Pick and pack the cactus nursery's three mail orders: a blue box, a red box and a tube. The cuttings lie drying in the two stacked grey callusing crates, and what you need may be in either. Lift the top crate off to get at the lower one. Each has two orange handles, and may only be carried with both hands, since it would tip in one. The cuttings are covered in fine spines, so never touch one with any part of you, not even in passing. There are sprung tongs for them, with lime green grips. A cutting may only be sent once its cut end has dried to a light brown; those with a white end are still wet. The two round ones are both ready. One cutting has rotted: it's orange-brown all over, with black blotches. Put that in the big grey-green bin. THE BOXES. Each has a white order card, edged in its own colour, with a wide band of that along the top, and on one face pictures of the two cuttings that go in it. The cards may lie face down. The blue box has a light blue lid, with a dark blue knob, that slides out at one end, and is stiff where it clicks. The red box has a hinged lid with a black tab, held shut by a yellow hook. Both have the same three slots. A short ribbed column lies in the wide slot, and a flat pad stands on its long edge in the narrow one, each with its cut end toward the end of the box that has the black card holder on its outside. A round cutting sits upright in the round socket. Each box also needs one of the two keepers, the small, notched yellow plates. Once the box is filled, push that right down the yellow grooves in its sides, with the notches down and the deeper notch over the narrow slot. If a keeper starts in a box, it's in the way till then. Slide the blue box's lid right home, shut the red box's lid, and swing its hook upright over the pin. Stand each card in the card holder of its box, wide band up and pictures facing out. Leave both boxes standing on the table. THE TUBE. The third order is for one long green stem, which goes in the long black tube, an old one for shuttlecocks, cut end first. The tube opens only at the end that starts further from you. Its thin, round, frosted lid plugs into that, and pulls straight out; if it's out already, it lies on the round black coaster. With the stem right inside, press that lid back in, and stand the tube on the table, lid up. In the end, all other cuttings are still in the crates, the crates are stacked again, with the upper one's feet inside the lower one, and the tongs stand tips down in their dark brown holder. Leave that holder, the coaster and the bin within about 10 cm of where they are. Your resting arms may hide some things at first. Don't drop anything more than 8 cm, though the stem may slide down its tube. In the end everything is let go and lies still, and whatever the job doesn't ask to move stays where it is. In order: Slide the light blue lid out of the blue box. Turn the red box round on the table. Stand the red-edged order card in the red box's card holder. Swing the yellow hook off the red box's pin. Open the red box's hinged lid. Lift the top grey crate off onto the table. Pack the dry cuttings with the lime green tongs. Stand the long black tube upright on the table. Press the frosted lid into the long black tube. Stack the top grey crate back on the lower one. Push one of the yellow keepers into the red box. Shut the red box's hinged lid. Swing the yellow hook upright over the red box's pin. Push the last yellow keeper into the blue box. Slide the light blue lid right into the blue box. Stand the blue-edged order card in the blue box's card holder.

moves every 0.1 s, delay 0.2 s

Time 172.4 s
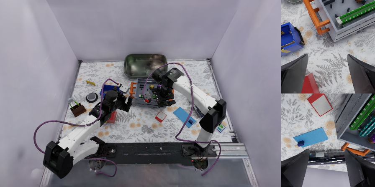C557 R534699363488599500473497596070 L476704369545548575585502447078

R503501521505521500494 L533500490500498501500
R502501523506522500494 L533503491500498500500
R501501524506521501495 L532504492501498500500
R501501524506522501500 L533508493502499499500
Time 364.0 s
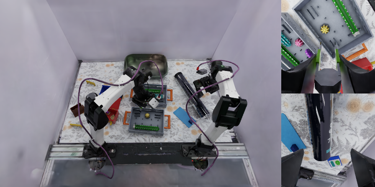C557 R599712384489597522593502537093 L504698357537589471430506429041

L518507497494509495500
L515506497494505496500
L513505497494503497500
L512505497494502498500
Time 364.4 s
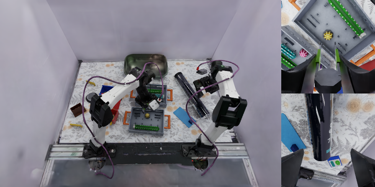C557 R599712384489597522593502537093 L507703357534587465423505437041

L512505497494501498500
L512505497494501498500
L511504496494501498500
L511501496495500498500
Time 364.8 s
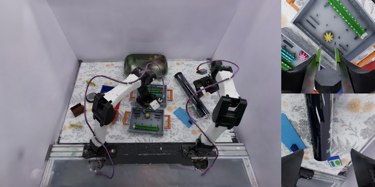C557 R599712384489597522593502537093 L508706358533587463422502437041

L511499496495500497500
L510497495496500497500
L509497495496500497500
L509497495496500497500
